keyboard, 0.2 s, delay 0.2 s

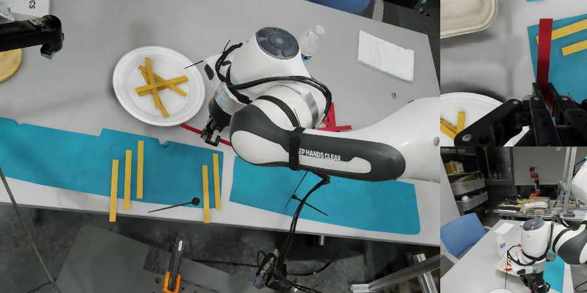R 228 781 372, -3 100 -2, -26 -2 -97, 11. Camera 865, 29 88 38, 95 -31 0

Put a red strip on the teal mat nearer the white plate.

> a6 f20 s7 q4 x11
